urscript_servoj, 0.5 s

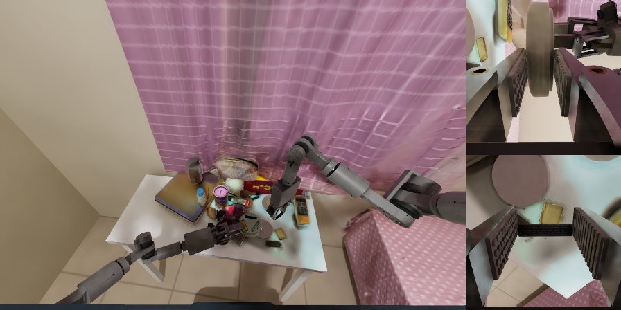R joints -55 85 64 -90 36 105 14, 452 -180 139, 0 0 -100, 58 -82 0, 43. L joints 72 111 -80 -50 -117 49 37, 393 -22 131, 32 -95 0, 1 0 100, 21. Torso joints 206. Base. Camera 58 0 825, 73 0 -68, 0 -100 0
servoj([-0.9519, 1.4846, 1.1105, -1.5647, 0.6233, 1.8360, 0.2466]) # right
rq_move(119) # right
servoj([1.2650, 1.9373, -1.3950, -0.8699, -2.0415, 0.8551, 0.6507]) # left
rq_move(190) # left
set_torso([0.206])
set_base([0.000, 0.000, 0.0000])

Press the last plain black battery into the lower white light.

servoj([-0.8383, 1.6352, 1.0247, -1.5688, 0.5989, 1.9307, 0.1875]) # right
rq_move(134) # right
rq_move(255) # left
set_base([0.000, 0.000, -0.0005])
